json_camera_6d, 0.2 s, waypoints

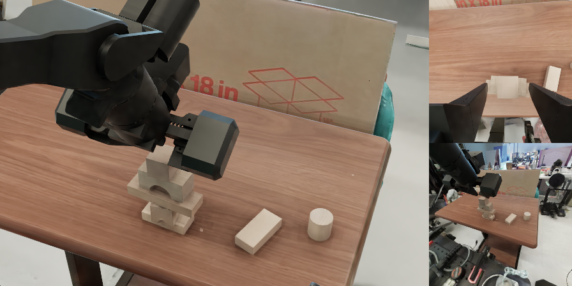R -61 4 726, 15 32 94, 92 30 -25, 53. Camera 615, 0 -75 -66
{"arm": {"position": [-0.061, 0.004, 0.726], "rotation": [0.358, -0.899, 0.251, 0.922, 0.299, -0.246], "gripper": 0.053}}

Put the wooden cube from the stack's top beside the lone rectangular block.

{"arm": {"position": [-0.061, 0.009, 0.733], "rotation": [0.356, -0.898, 0.257, 0.923, 0.296, -0.246], "gripper": 0.054}}
